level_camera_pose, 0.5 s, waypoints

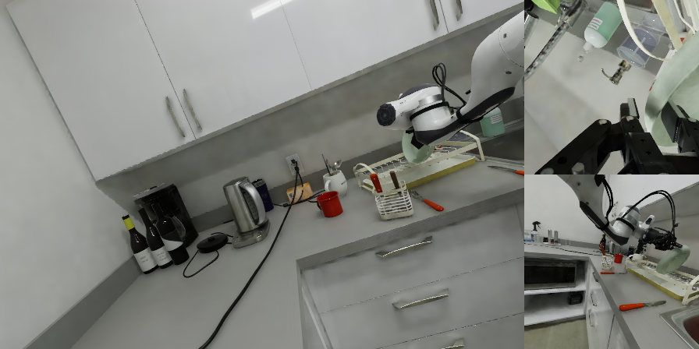R 631 197 1020, 74 31 60, -66 53 53, 29. Camera 414, -6 15 99, 93 37 0
R658549505574531560434553553029

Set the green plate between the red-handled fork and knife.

R658550505574531560434553554020
